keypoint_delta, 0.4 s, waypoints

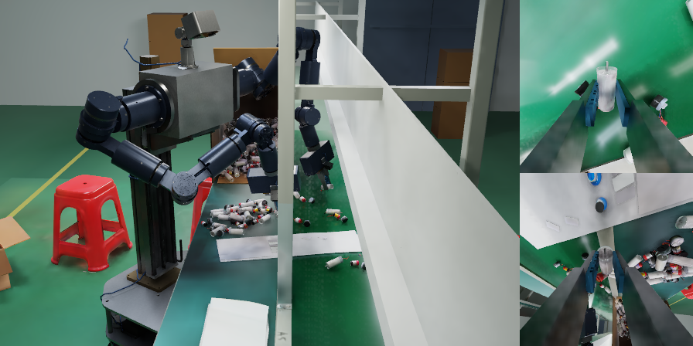R 69 730 1675, 19 92 35, -97 13 19, 18. L 264 786 2010, 34 94 -2, -57 19 -80, 19. Camera 842, 0 34 94, 100 0 0

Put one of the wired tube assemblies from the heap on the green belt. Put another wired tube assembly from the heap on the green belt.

R587523380547486452595481478 L500500500508497511492503489
